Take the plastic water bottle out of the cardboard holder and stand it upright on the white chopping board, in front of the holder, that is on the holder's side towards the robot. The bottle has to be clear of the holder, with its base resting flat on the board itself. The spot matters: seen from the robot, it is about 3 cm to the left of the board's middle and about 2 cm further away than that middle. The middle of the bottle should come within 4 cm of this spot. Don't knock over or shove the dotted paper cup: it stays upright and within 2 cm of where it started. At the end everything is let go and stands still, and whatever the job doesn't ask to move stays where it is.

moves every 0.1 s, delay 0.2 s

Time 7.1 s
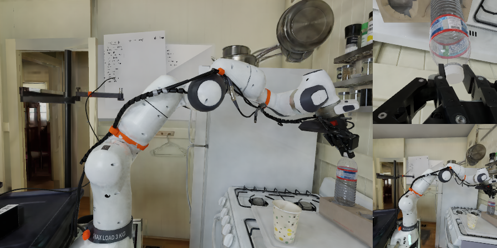C504 R656535437550587503491501600027e508487407

R475480497
R474487497
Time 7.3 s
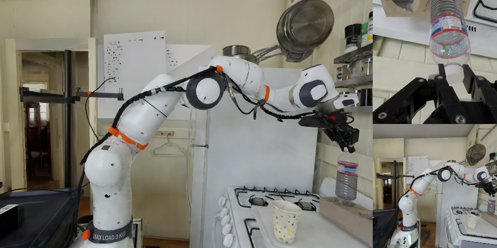C504 R656531437551586503491501600027e506485407

R478490499
R482492501502498501490
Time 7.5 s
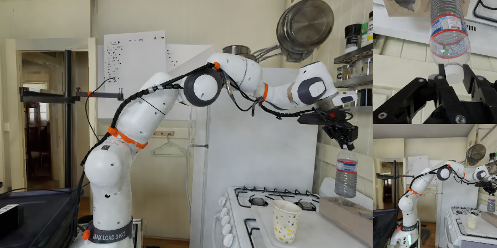C504 R654530436551586503491502600027e504483406

R485492503502498501490
R487492503502498501490
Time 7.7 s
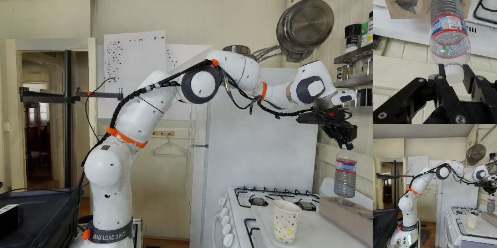C504 R653530435551586503491502600027e503482406

R488491503502498501490
R488490503
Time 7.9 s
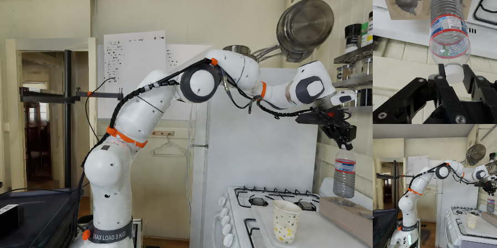C504 R652530435550586503491502600027e503481406

R489491503
R492493502
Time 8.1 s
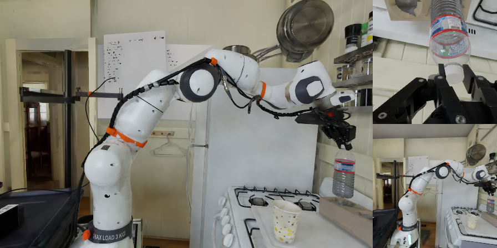C504 R651529436550586504491501600027e502480406

R495497501
R498501500
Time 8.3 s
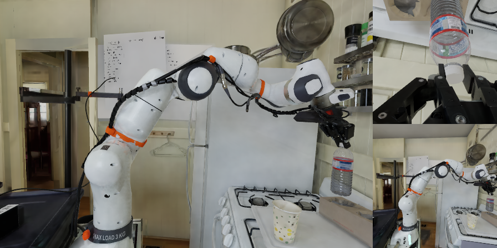C504 R650527436550586505490500599027e501479405

R500503500
R502503500
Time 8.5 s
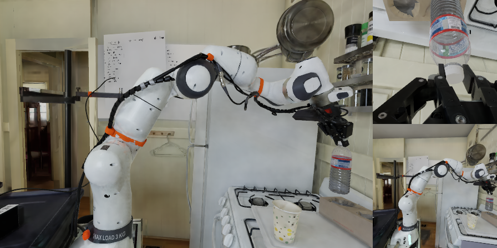C504 R649527436550586505490500599027e500478405

R503501501
R503500501
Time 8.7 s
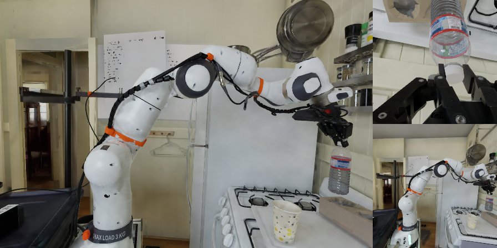C504 R648528436550587505490500599027e500478405

R503500501
R503500501
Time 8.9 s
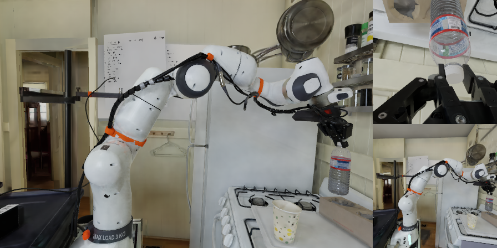C504 R648528436550587505490500599027e500478405

R503500501
R503500501
R503500501
R503500500
R503500500
R503500500
R503500500
R502500500
hold
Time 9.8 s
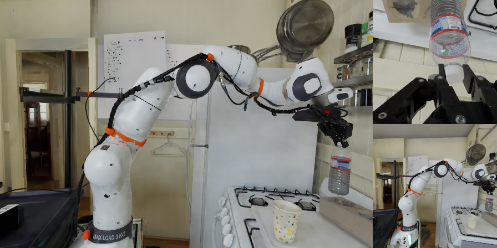C504 R649528436550587505490500599027e500479405

hold
hold
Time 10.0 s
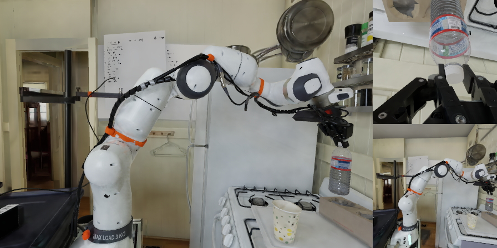C504 R649528436550587505490500599027e500479405

hold
hold
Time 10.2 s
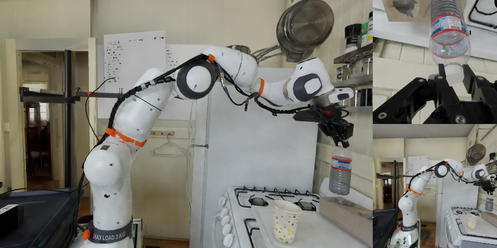C504 R649528436550587505490500599027e500479405

R492499497
R485499494
R472499489500500499490
R459499483
R445505479500500498490
R434511476
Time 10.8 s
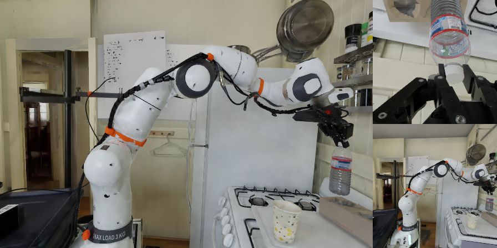C504 R648528435551586505490500599027e498476404

R438529478500500498490
R444545482
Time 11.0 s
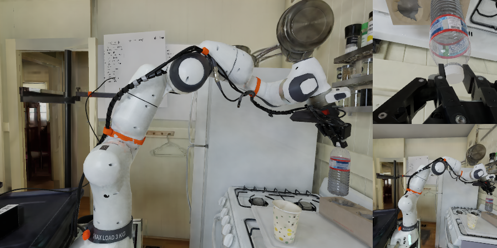C504 R643528432552585505490500599027e492472403

R457557487
R469562491
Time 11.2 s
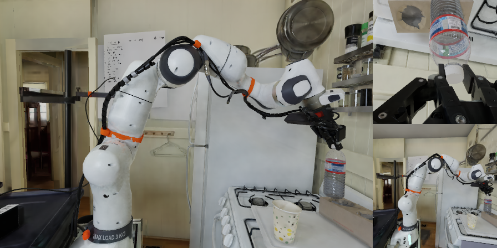C504 R636532430553585505490500599027e487469402

R478555493
R484546493
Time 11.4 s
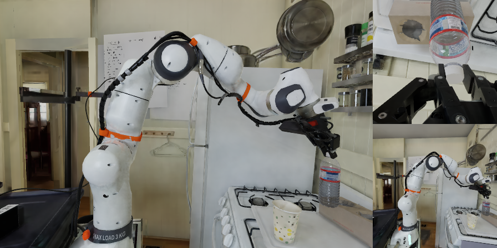C504 R632542429552585506489500599027e485468402

R489533493
R492523493
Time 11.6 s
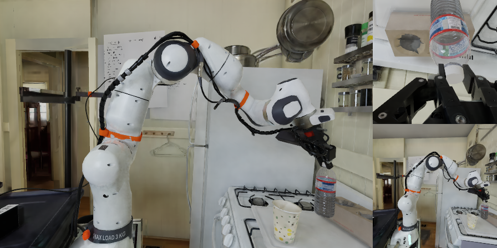C504 R630550429552585507489499599027e486468402

R494513494
R494507494
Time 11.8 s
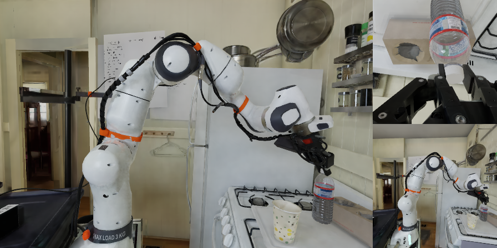C504 R630555429552585507488499599027e486468402

R494503494499501498540
R494502494499501498540
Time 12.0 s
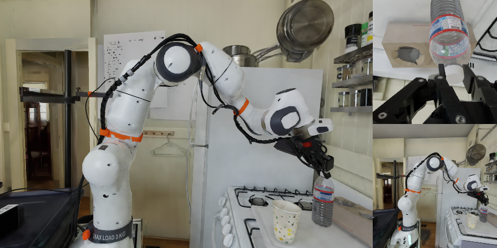C504 R630556429552585507488499599027e487469402

R494502494499501498540
R492504494498502499540
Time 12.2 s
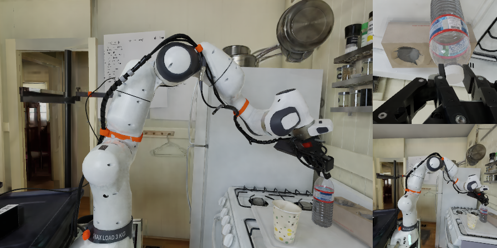C504 R630555429553585507488498599036e487469402

R490506493498502500540
R490505494499501500531
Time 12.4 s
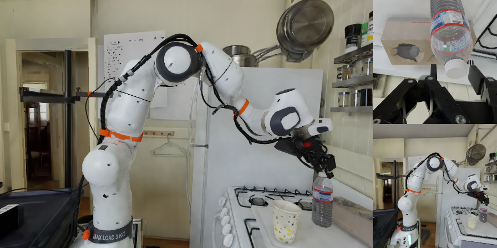C504 R631555429554584507488499599055e487469401

R489501496499501500522
R489495498499501500512
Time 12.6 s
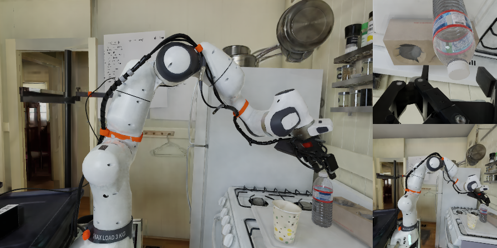C504 R630556428554584506489499599074e487468401

R486485499
R483478500
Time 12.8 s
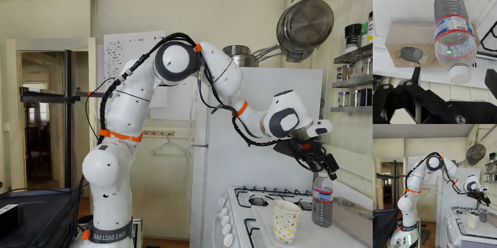C504 R629556427554584506490500599087e486468401

R478470499
R473465498
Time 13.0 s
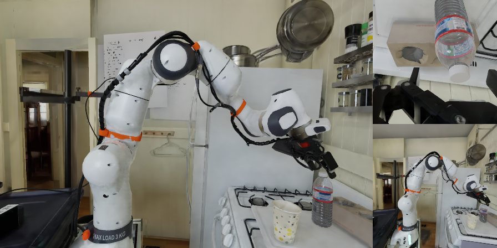C504 R628553428555584506490500599087e483467401

R471465497
R470467498500500503500
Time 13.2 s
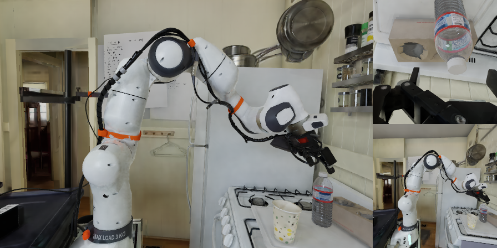C504 R625548427556583505490501599087e480465401

R475476500501500503500
R480484502501499504500
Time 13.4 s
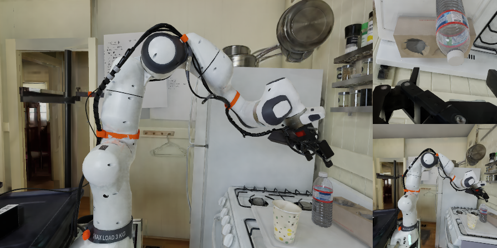C504 R622542426556583504490501600087e475463400

R486494504501499504500
R491500505501499504500
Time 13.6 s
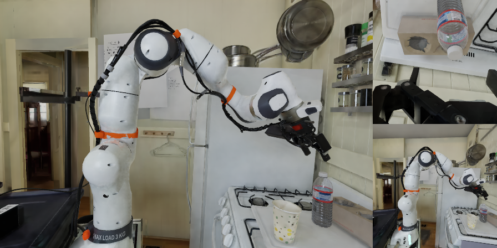C504 R619539425556583504491501600087e471461400

R494503505501498503500
R495503505502498503500
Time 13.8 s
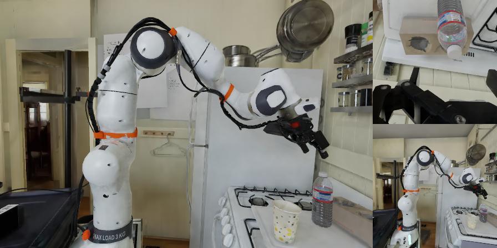C504 R618538425556583504491502600087e470461400

R496502505502498503500
R497501505501498503500
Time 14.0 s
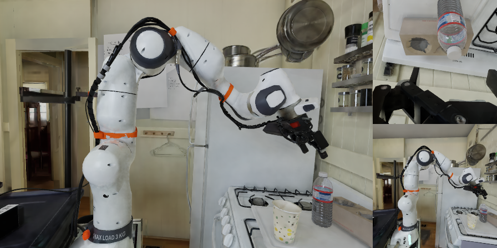C504 R618538425555583504491501600087e470461400

R497500505
R498499504
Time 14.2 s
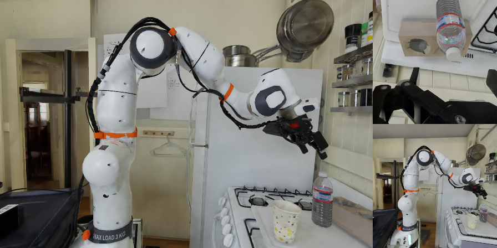C504 R617539426555584505491500600087e470461400

R500498503
R502498501
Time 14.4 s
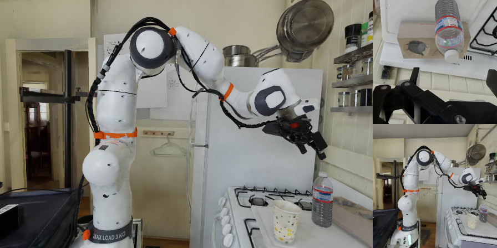C504 R617539426553584505490500599087e469461400

R503499500
R503500499
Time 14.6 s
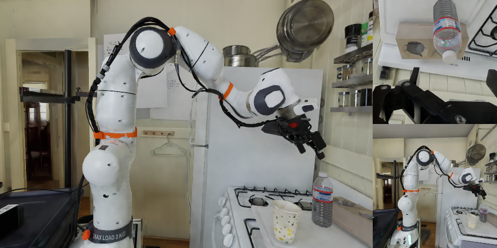C504 R616539427553585506489500599087e469461400

R503500499
R503501499
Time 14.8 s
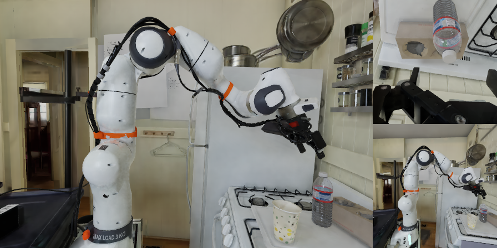C504 R616538427553585506489500599087e469461400

R502501499
R502502499
R502502499
R502502499
R502501500
R502501500
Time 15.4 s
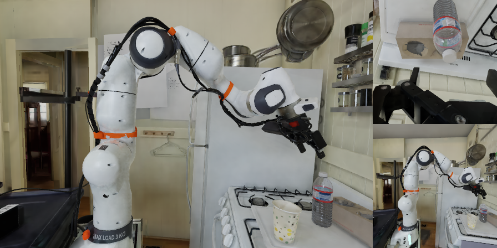C504 R617538427553585505489500599087e469461400

hold
hold
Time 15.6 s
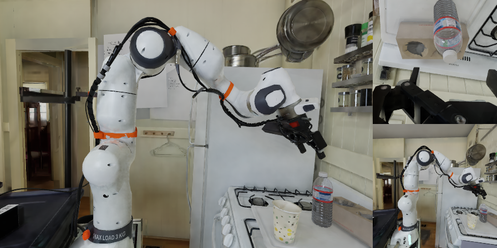C504 R617539427553585505489500599087e470461400

hold
hold
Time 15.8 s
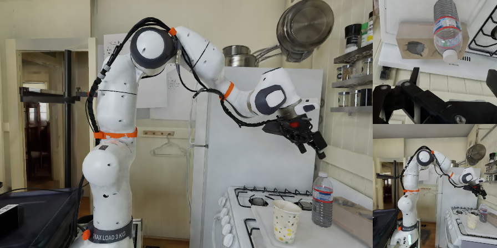C504 R617539427553585505490500599087e470461400

hold
hold
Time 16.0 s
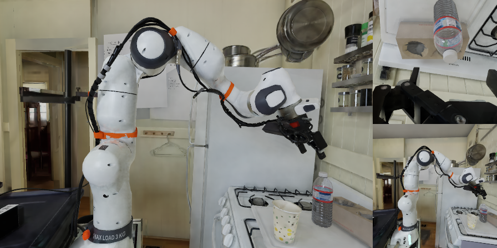C504 R617539427553585505490500599087e470461400

hold
hold
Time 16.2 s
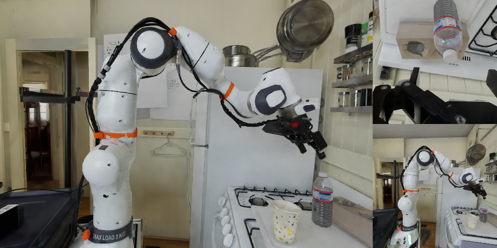C504 R617539427553585505490500599087e470461400

hold
hold
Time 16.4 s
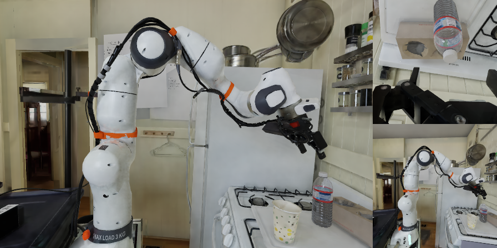C504 R617539427553585505490500599087e470461400

hold
hold
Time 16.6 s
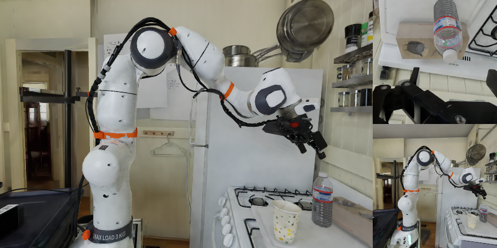C504 R617539427553585505490500599087e470461400

hold
hold
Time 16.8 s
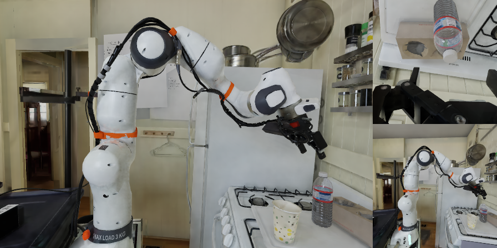C504 R617539427553585505490500599087e470461400

done
